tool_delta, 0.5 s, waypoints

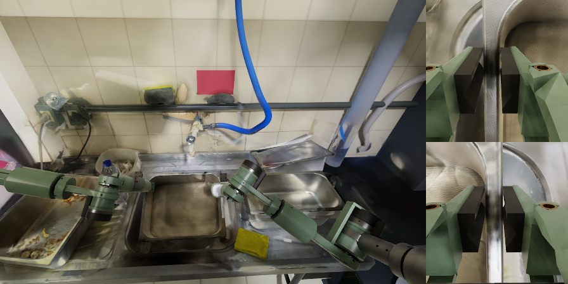R 46 657 574, -5 71 70, 100 0 6, 14. L -265 652 555, -4 80 60, 100 -1 7, 13. Base. Camera 836, 1 59 80, 100 -2 0

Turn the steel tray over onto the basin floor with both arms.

R512502489500521501486 L513502489499522501487 B500500500
